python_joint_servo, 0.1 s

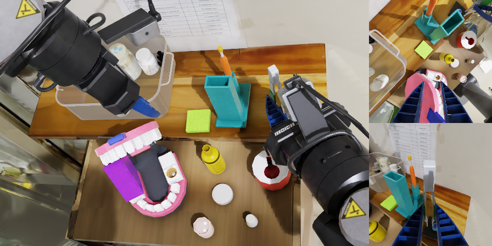R joints -79 -83 94 -127 19 32 21, 495 -120 97, 80 50 -34, 53 -85 0, 19. L joints -114 54 -92 -70 -52 -78 -86, 456 81 144, 0 -30 -95, -66 -72 22, 30. Camera 151 -195 717, 42 31 -85, 14 -95 -28
right.servo_j([-1.386, -1.446, 1.645, -2.216, 0.336, 0.564, 0.367])
right.gripper.move(0.019)
left.servo_j([-1.981, 0.949, -1.611, -1.215, -0.915, -1.363, -1.503])
left.gripper.move(0.030)

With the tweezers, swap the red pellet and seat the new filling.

right.servo_j([-1.383, -1.431, 1.646, -2.195, 0.330, 0.574, 0.370])
right.gripper.move(0.016)
